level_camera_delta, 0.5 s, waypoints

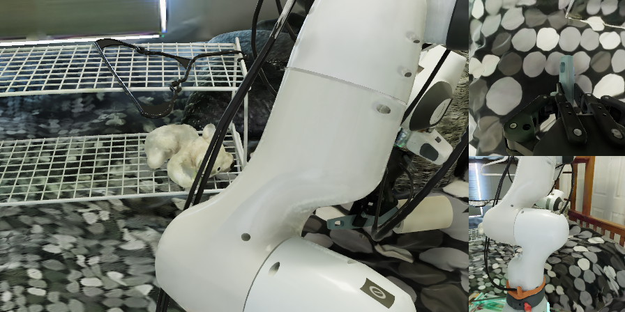R 227 683 995, -34 94 -2, -21 -5 98, 22. Camera 1081, 0 49 87, 100 0 0

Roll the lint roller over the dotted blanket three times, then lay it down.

R510523512493502506478
